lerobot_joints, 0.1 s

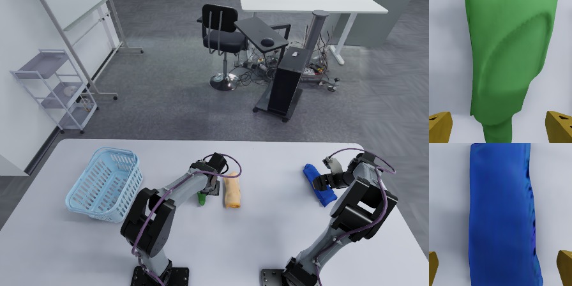R joints -39 116 88 -51 -21 -51, 364 -451 65, 36 17 -92, 25 -96 -8, 91. L joints -30 98 67 -47 -14 -25, 321 90 75, 30 11 -95, -4 -99 -13, 69. Camera -86 40 874, 64 1 -77, 2 -100 0
{"right_j1.pos": -39.2, "right_j2.pos": 116.3, "right_j3.pos": 87.7, "right_j4.pos": -50.9, "right_j5.pos": -21.1, "right_j6.pos": -50.7, "right_grip.pos": 98, "left_j1.pos": -30.1, "left_j2.pos": 98.2, "left_j3.pos": 67.4, "left_j4.pos": -47.0, "left_j5.pos": -14.2, "left_j6.pos": -25.1, "left_grip.pos": 74}

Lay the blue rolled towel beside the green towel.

{"right_j1.pos": -36.8, "right_j2.pos": 119.8, "right_j3.pos": 83.8, "right_j4.pos": -40.5, "right_j5.pos": -21.1, "right_j6.pos": -48.6, "right_grip.pos": 99, "left_j1.pos": -20.7, "left_j2.pos": 84.9, "left_j3.pos": 73.1, "left_j4.pos": -61.9, "left_j5.pos": -10.6, "left_j6.pos": -20.3, "left_grip.pos": 75}
